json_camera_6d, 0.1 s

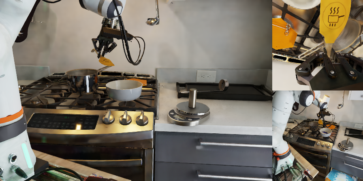R -186 -183 1197, -32 81 48, -87 -6 -49, 19. Camera 414, -1 -95 -30
{"arm": {"position": [-0.186, -0.183, 1.197], "rotation": [0.370, 0.578, -0.727, -0.870, -0.058, -0.489], "gripper": 0.019}}

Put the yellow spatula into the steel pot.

{"arm": {"position": [-0.222, -0.199, 1.194], "rotation": [0.438, 0.602, -0.668, -0.820, -0.037, -0.571], "gripper": 0.000}}
